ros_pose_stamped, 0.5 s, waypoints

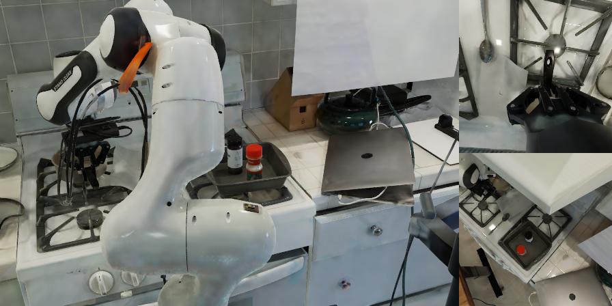R 577 324 58, 0 0 -100, -46 89 0, 19. Camera -571 -57 748, 88 -1 -48, -1 -100 0
pose: {position: {x: 0.5769, y: 0.3237, z: 0.0578}, orientation: {x: -0.239, y: 0.971, z: 0.000, w: 0.002}}
gripper: {position: 0.0193}

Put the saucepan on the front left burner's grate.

pose: {position: {x: 0.5771, y: 0.3249, z: 0.0836}, orientation: {x: -0.241, y: 0.971, z: 0.001, w: 0.006}}
gripper: {position: 0.0003}
